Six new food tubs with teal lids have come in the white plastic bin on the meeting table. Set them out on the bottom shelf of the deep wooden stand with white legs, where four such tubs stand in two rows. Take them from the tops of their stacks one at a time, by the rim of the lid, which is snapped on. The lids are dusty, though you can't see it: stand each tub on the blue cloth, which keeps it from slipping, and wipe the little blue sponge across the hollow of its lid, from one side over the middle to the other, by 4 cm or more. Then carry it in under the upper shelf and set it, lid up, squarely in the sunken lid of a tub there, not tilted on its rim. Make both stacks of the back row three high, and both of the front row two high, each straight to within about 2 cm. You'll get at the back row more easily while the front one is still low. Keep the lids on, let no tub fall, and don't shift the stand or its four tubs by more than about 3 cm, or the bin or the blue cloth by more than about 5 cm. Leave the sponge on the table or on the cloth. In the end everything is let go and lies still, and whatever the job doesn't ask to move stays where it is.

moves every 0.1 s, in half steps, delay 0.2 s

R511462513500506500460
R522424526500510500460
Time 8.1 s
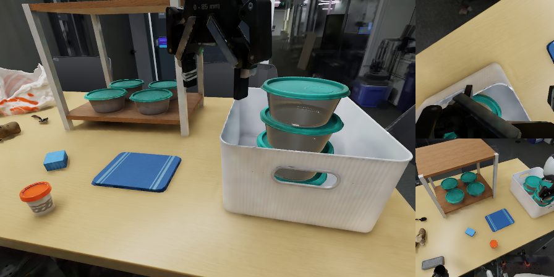C526 R502522326501600502426499567088e410433251

R553424562500514500460
R579440597499518502460
R601472627497520505463
R615496642495520509473
R624506652492522509482
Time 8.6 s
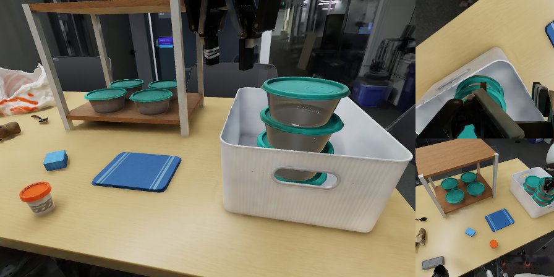C526 R509512333504600505430500571053e414433256

R628506652492524509491
R614508637493522508500
R600510620494520506500
R568518584496514507500
R540524555497510505500
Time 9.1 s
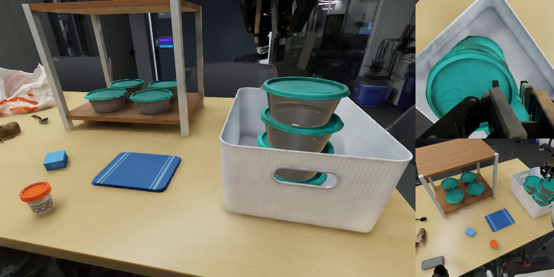C526 R530514357503600502439500579030e434437279

R519516531500506504500
R507502516500506504500
R503490511501506503500
R501486507
R499488506
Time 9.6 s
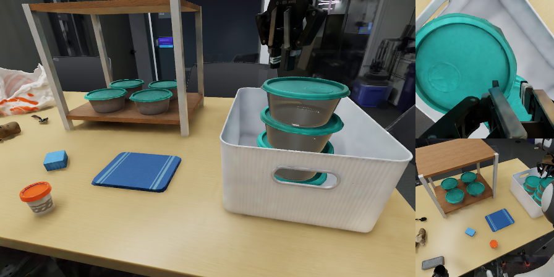C526 R537519365502600500442501582030e442443289

R497492505
R497494505
R500498504
hold
hold
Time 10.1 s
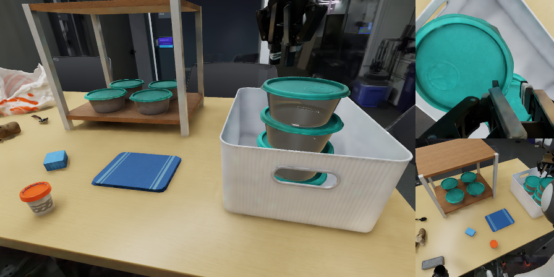C526 R536517366501600500444500583030e443443290

hold
hold
hold
hold
hold
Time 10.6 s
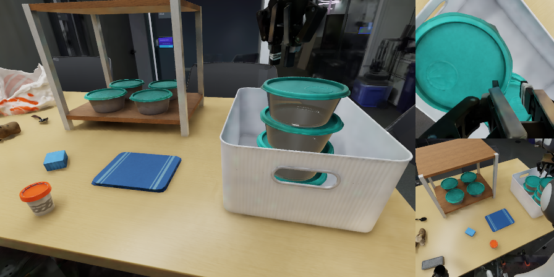C526 R537518366501600500444500583030e443444290

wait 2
R497504498
R492508498
R490514497
R489518496
R484520496
R483522497
R483522497
R484520500
R487520499
R488520500
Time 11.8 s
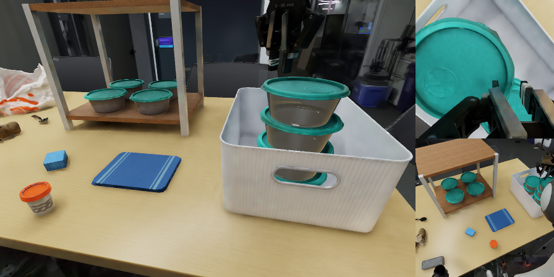C526 R535520365499600499444500583030e443444290

R488520500
R488522500
R490516501
R490516501
R490516501
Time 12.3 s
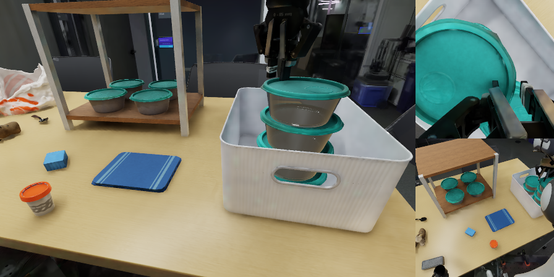C526 R535524365499600499444500583030e443444290

R490514501
R490518501
R488524500
R488524500
R500500500500500500500
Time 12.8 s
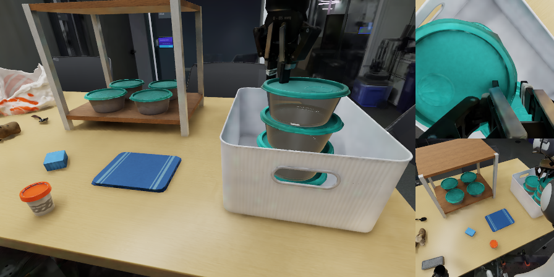C526 R535525365499600499444500583030e443444290

hold
hold
hold
hold
hold
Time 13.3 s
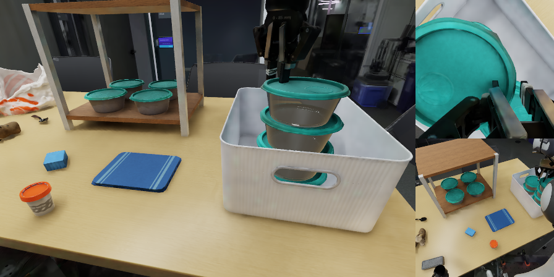C526 R535525365499600499444500583030e443444290

R496500500501500498500
R491500500502498497500
R491500500
R491500500
R491500500502498497470
R491500500502498497470
R491500500502498497473
R492500498501498498482
R495500497501500498491
R497500496500500500493
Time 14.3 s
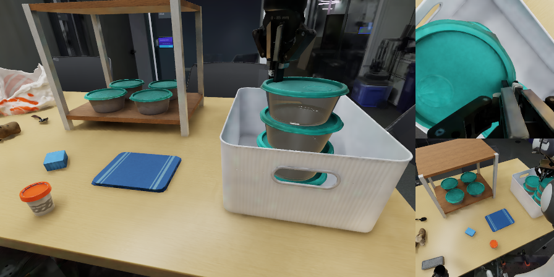C526 R534525366500600500444500583008e442443290

R502500497500500500493
R504500497500500500493
R504500500
R504500500
R504500500
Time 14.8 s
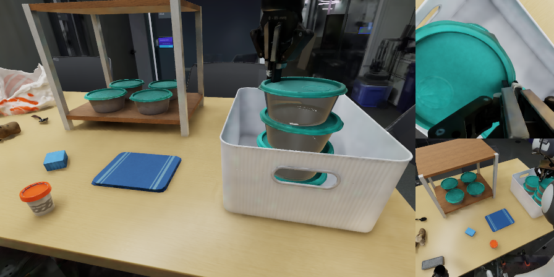C526 R533525365500600500444500583008e441442288

R504500500
R504464500
R504428500
R478408499500490500493
R450402495497478501493
R403438494496458503493
R367474492495442502493
R342506487495434502493
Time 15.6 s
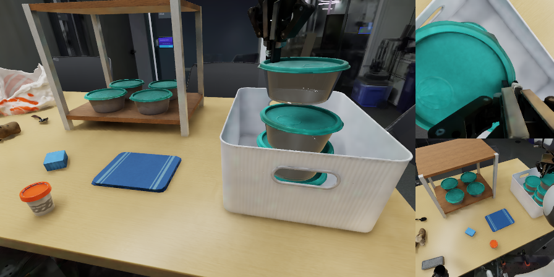C526 R530514366501600503439499580008e438441286

R330524480494430499493
R331532479497428498493
R335536476499426497493
R340542475500426496493
R343548474500428496493
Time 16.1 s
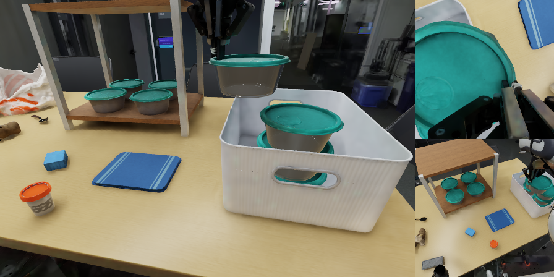C526 R502515368498600500413498549007e426435276

R346556476500428496493
R348560477500428496493
R350566481503430495493
R354570482502430497493
R356574483504430497493
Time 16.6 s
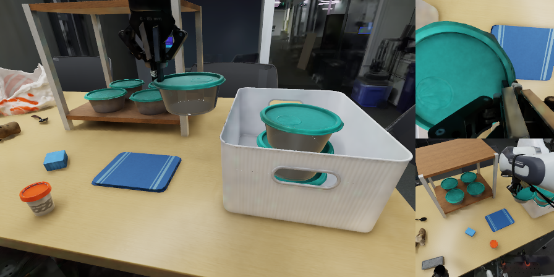C526 R471525366498600499400498507007e415432264

R355574485504432497493
R376582488503442499493
R395590492504450500493
R437598494503468502493
R467602498503480504493
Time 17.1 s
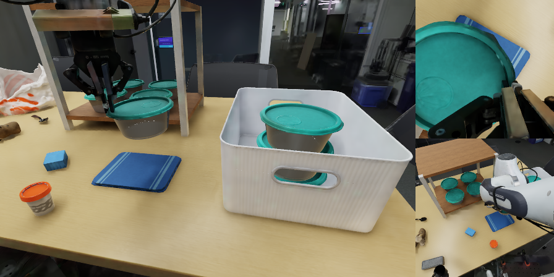C526 R444541364501600499406500466007e410432258

R487588502503490504493
R496572507500494504493
R499544511
R499520513
R499504513
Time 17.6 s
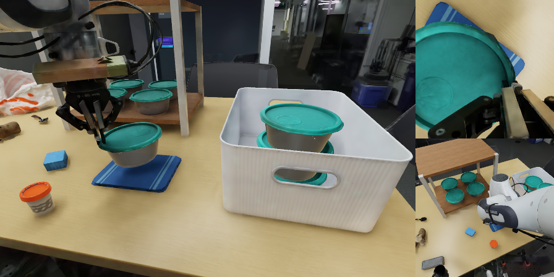C526 R438558362501600500410501457007e412432262

R499498513
R499496513
R500496512
R500496512
R501498507
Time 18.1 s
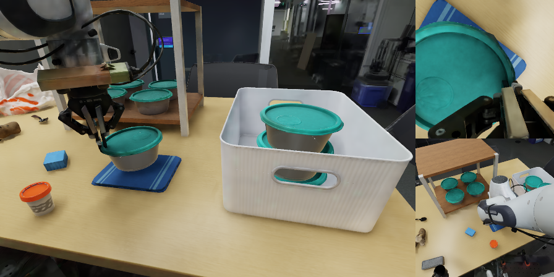C526 R438560363501600500410500456007e412432264

R500500504
hold
hold
hold
hold
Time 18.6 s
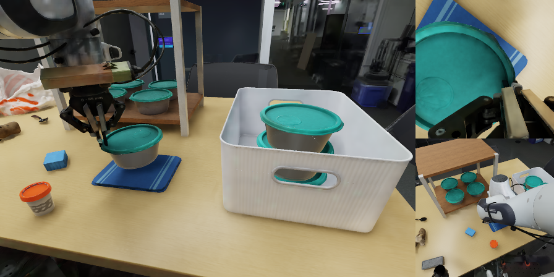C526 R437560364500600500410500456007e413432265

hold
hold
hold
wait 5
R502510501
R503522504
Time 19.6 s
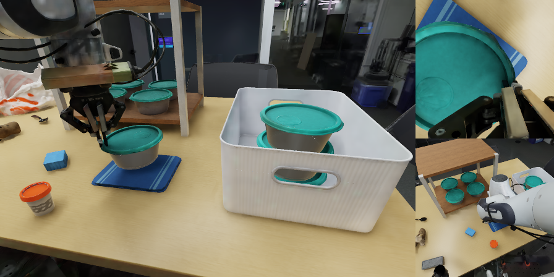C526 R438560364499600500410499456007e413432266

R502530505
R502536508
R503534511
R505528512
R505520512
R503514511
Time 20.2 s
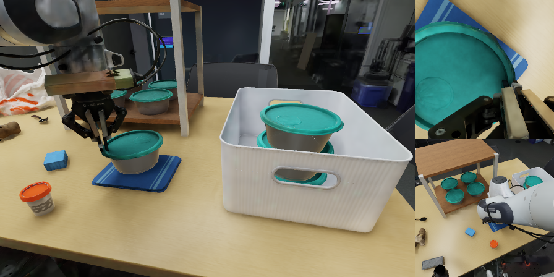C526 R437563364499600498410498456007e414432268

R503510511505500498523
R504508509505500498523
R504508509505500498522
R502508508504500497513
R503508504
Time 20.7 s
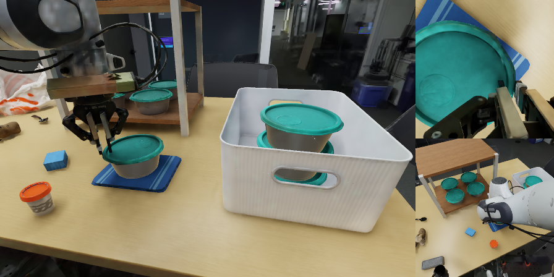C526 R438564364499600499410498456022e414433270

R502508501
R501506498
R502504497
R502502497
hold
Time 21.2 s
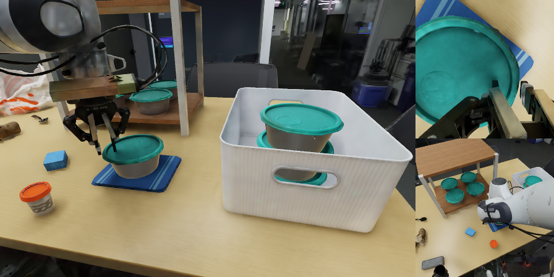C526 R438565365499600500410499456030e414433270

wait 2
R493470501
R487444502
R448440510501500498540
R412444517500502500540
R369464525497504501537
R343482531496504503528
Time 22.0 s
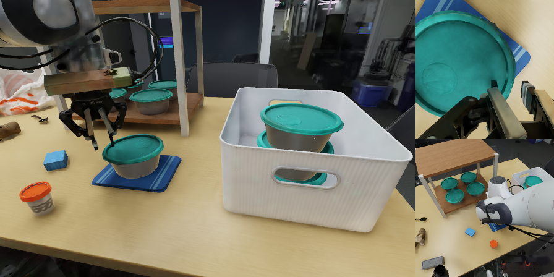C526 R435561367500600502411501455037e413432268

R332496534495504504519
R333506537495506504511
R353542537494506506500
R372574536494506506500
R413592532494506506500
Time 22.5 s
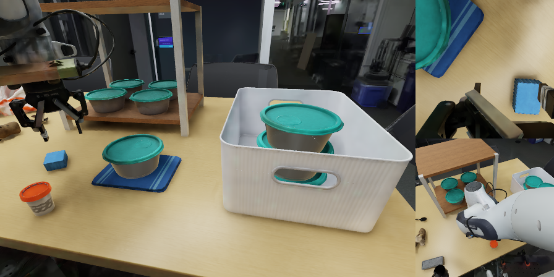C526 R407559372502600503411503454070e409433269

R446598527495506504500
R473568524496504503500
R485538519
R490512517
R494498515
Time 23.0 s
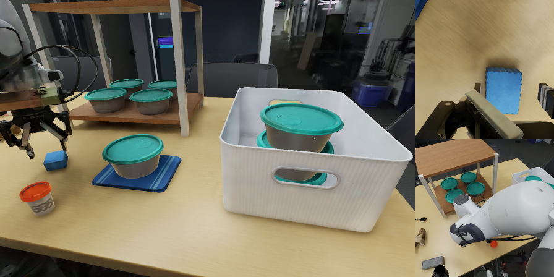C526 R394574375500600501411500455070e410435282

R495494513
R497496510
R496498507
R496502503
hold
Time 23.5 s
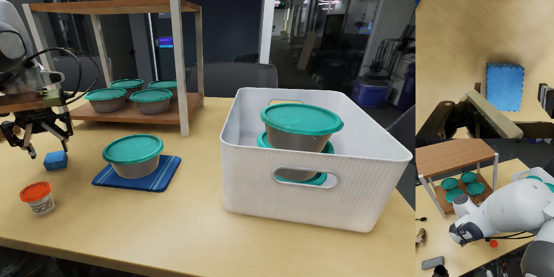C526 R393574376499600502411500455070e411436285

hold
R504500497
R504498497
hold
hold
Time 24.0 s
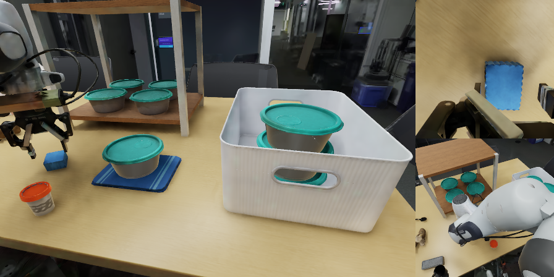C526 R393575377500600501410500456070e411436286

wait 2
R501502507500498500500
R503506515500494500500
R503516515
R501528510
R501532507
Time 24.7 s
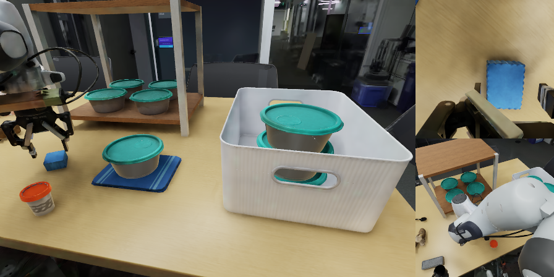C526 R393575378500600501411500455070e411436286

R499530506
R497522510
R496514511
R496508511505500503494
R496504511505500503494
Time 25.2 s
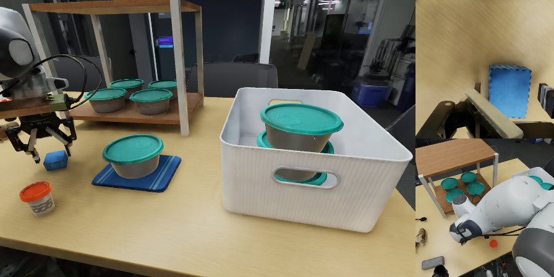C526 R394579377501600498411500454070e412437290

R497504510
R496504507
R498504503
hold
hold
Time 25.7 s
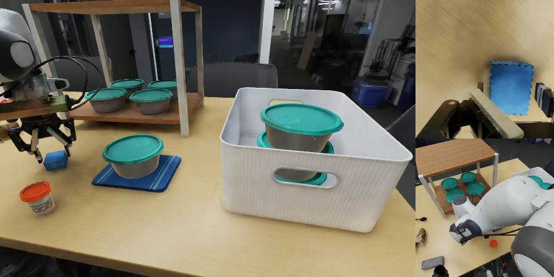C526 R393579379500600500411500454064e412438291

hold
hold
hold
R502500497500500500460
R502500497500500500460
R500500496500500500460
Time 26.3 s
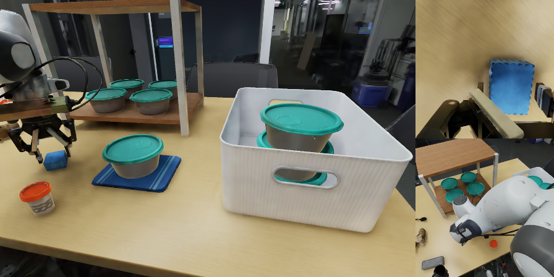C526 R393580379499600500411500454062e412438291

R500500496500500500460
R501500498500500500460
R500500496500500500464
R499500497500500500464
R499500497500500500464
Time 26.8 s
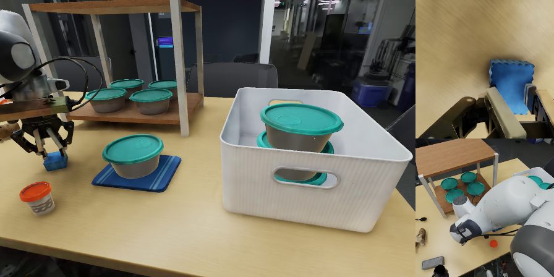C526 R393580379499600500411500454036e412438291

R499498497
R501498498
R501498498
R499498497
R501450498
R501400498
R505358496
R505332496498500499490
R527346492498506499490
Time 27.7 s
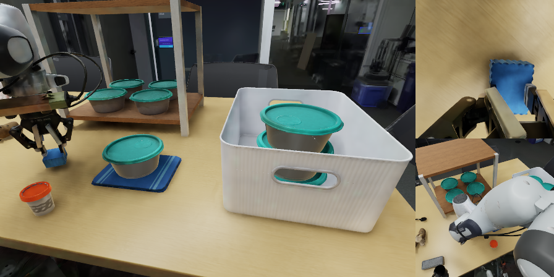C526 R394574379499600501411500455036e411437287

R545370489497514501490
R585418483497524501490
R614454481496532503490
R638482479496540503490
R647498475496544503490
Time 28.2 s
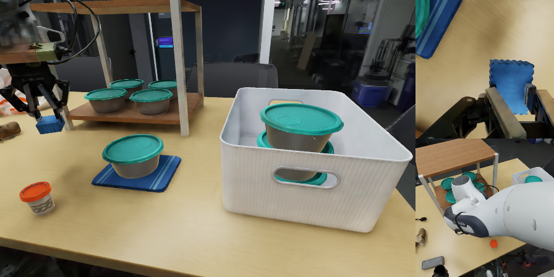C526 R402551378501600502407502463036e409433270

R648504473498546503490
R645502474498548503490
R629506478499544502490
R612512485500540500490
R575526494500530500490
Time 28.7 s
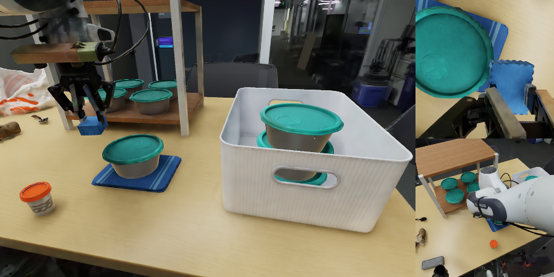C526 R432551373500600500401500489036e412432268

R547538501501520498490
R523552508499512497490
R509560512499508497490
R507562513
R507560513
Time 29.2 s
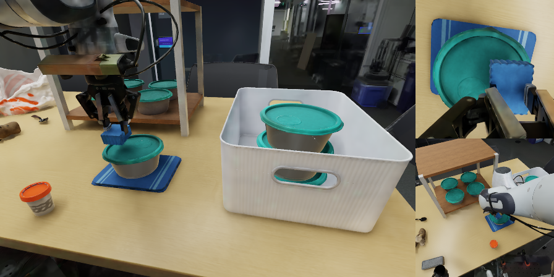C526 R444557370499600501400499504036e414433270

R507542513
R507522513
R506510510
R506506510
R506506510
